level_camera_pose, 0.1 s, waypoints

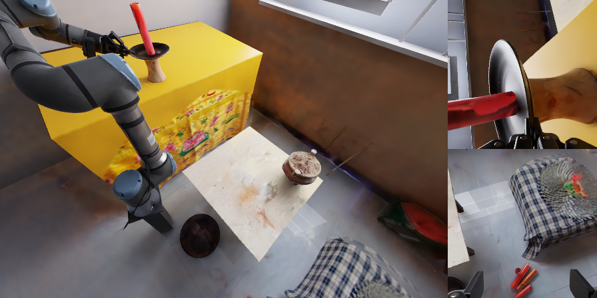R 235 436 -176, 42 89 20, 39 2 -92, 88. L -420 355 835, 87 38 32, -36 92 -12, 4. Camera 858, 5 79 61, 100 -6 0
R559609206542589520539502408088 L395589459587538532464592488004

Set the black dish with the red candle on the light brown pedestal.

L395588459587538532464592488000
